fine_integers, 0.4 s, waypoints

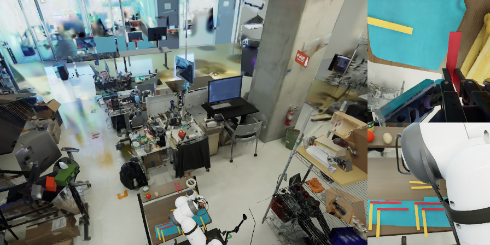R 591 -184 103, 8 -33 -94, 96 27 -1, 11. Camera -528 370 2040, 77 -27 -57, -33 -95 0
59078,-18381,10263,17217,22820,-3151,1103

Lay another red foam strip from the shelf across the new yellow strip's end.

54937,-22408,6448,20196,20505,-3609,48
